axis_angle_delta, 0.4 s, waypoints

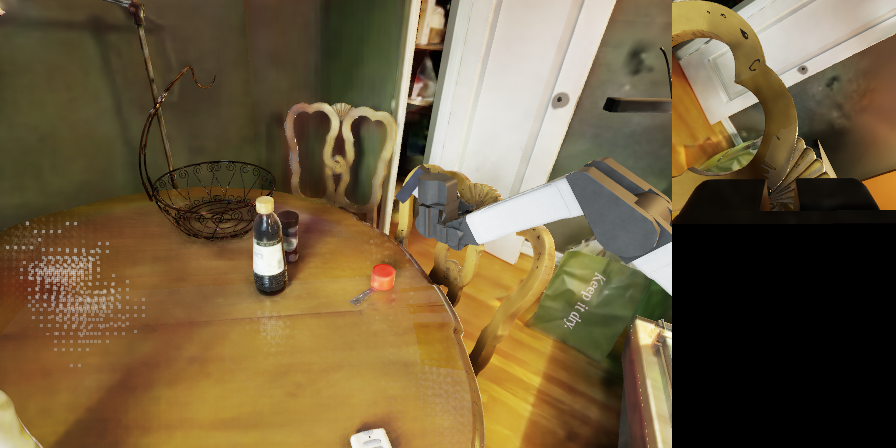R 467 -349 127, -4 -100 -7, -45 -4 89, 0. Camera 377 460 529, 41 -74 -53, -86 -51 4

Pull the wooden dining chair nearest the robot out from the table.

position: -2.5 -3.7 0.0; rotation: -0.04 0.93 -0.35 9.4
